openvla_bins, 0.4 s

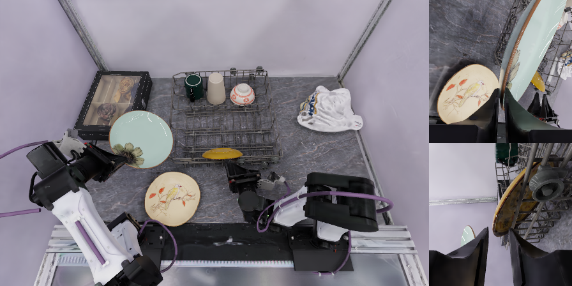R 52 73 792, -15 -80 58, 7 57 82, 25. L -280 50 699, 21 -36 91, 61 -68 -41, 5. Camera 853, -3 -49 -87

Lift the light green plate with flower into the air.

141 132 114 129 140 75 75 157 112 118 134 129 187 0
